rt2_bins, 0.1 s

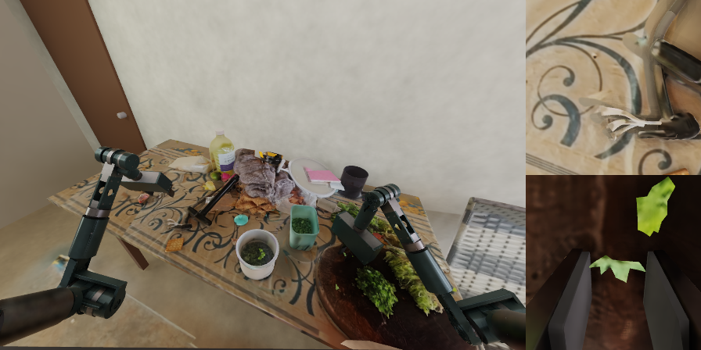R 470 -317 51, 1 0 -100, -91 -42 -1, 22. L 652 407 179, 47 -3 -88, -7 -100 0, 80. Base. Camera 100 -2 673, 81 -1 -58, 0 -100 2

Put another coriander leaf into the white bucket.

0 128 128 128 128 128 128 200 128 128 128 128 128 128 0 128 128 128
